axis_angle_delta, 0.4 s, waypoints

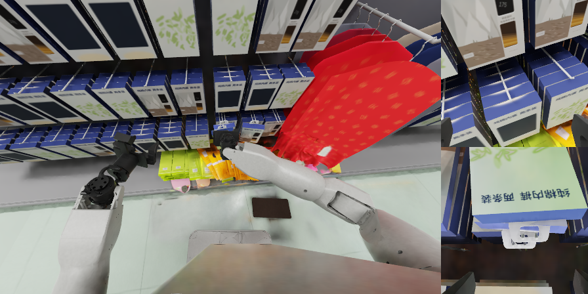R 582 35 547, 78 4 -63, -5 100 -1, 70. L 463 344 656, 95 -17 -25, -21 -96 -17, 89. Base. Camera 158 57 1099, 53 0 -85, 0 -100 0

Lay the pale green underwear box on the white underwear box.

right position: 6.2 1.4 -4.0; rotation: 0.03 0.78 0.63 2.4; gripper: 7.1
left position: 0.0 0.0 0.0
base: 0.0 0.0 0.0
